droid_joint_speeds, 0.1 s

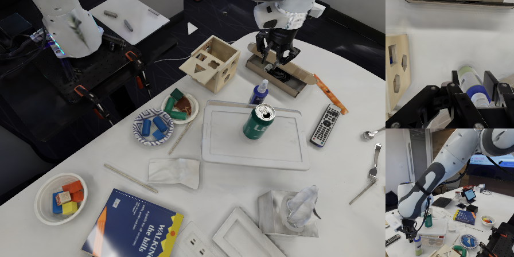R joints 37 39 -3 -105 10 146 113, 540 375 205, 1 9 -100, 100 4 1, 37. Camera 693 -178 728, -30 34 -89, 74 68 1

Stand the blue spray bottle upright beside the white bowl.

[-0.05, 0.01, -0.11, 0.13, -0.10, -0.21, -0.05, 0.20]
